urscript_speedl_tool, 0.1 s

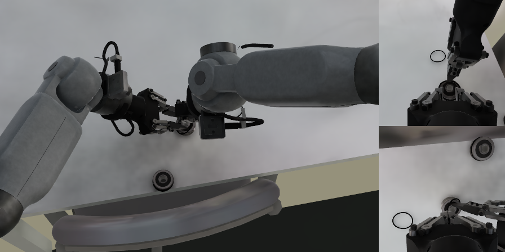R 5 1046 437, -13 97 19, -99 -11 -11, 1. L -16 1053 436, 68 73 8, 11 1 -99, 25. Camera 1083, 0 93 38, 100 0 0

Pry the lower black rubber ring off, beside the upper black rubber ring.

speedl(in_tool([0.001, -0.004, -0.001, 0.00, 0.00, 0.00]), a=5) # right
rq_move(255) # right
speedl(in_tool([0.000, 0.000, 0.000, 0.00, 0.00, 0.00]), a=5) # left
rq_move(184) # left
